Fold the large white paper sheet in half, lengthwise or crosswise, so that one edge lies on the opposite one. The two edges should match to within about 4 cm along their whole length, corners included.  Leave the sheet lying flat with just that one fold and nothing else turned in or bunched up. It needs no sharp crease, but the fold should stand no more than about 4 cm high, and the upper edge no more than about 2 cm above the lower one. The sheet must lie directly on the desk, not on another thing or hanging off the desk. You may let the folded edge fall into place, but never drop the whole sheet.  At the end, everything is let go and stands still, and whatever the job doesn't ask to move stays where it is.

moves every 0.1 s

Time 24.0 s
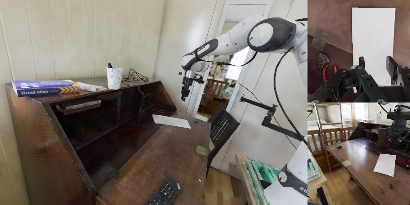C519 R569569485500600499501499400040e606467377

R500501502
hold
hold
hold
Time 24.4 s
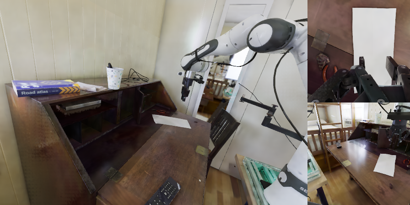C519 R569570485500600500501500400040e606467377

hold
hold
hold
hold
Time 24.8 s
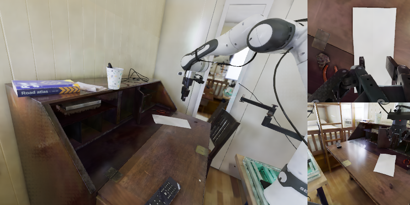C519 R569570485500600500501500400040e606467377

hold
hold
hold
hold
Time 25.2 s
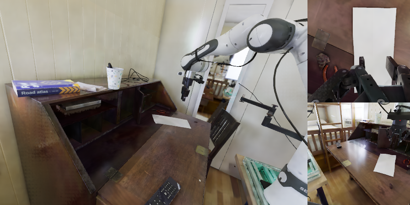C519 R569570485500600500501500400040e606467377

done
